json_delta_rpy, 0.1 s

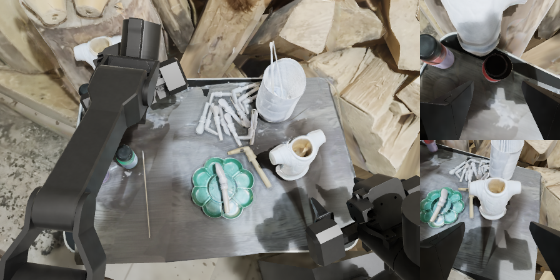R 183 -196 146, 70 12 -71, 17 -99 0, 76. L 478 94 65, 48 10 -87, 21 -98 0, 56. Camera 148 27 671, 31 -9 -95, -24 -97 1

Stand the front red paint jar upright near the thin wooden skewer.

{"left": {"position": {"x": 6.3, "y": 0.8, "z": -5.6}, "rotation": {"roll": 0.0, "pitch": 0.6, "yaw": 0.0}}}
